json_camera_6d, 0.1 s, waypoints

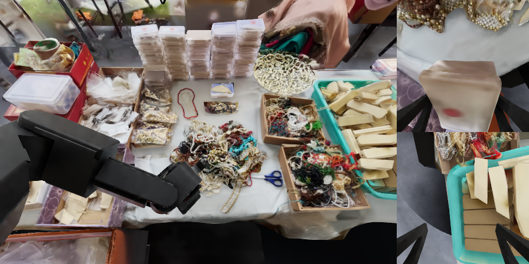R 623 56 448, -23 69 68, 14 -67 73, 90. L -72 180 535, -24 45 86, 69 71 -17, 77. Base. Camera 648, -1 -50 -87
{"right": {"position": [0.623, 0.056, 0.448], "rotation": [-0.963, -0.265, -0.058, 0.140, -0.669, 0.730], "gripper": 0.090}, "left": {"position": [-0.072, 0.180, 0.535], "rotation": [0.686, -0.550, 0.477, 0.687, 0.706, -0.173], "gripper": 0.077}, "base": [0.000, 0.000, 0.000]}

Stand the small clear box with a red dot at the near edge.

{"right": {"position": [0.623, 0.056, 0.448], "rotation": [-0.962, -0.267, -0.052, 0.145, -0.666, 0.732], "gripper": 0.091}, "left": {"position": [-0.069, 0.201, 0.563], "rotation": [0.674, -0.549, 0.494, 0.698, 0.693, -0.181], "gripper": 0.037}, "base": [0.000, 0.000, 0.000]}
